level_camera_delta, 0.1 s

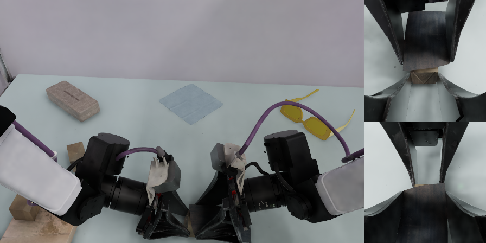R 41 520 316, -95 30 -2, 0 8 100, 61. L 11 539 320, 95 32 -5, -5 -1 -100, 38. Camera 565, 1 67 75, 100 -1 0

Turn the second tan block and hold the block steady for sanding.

R518502503499505498482 L500500500500500500462
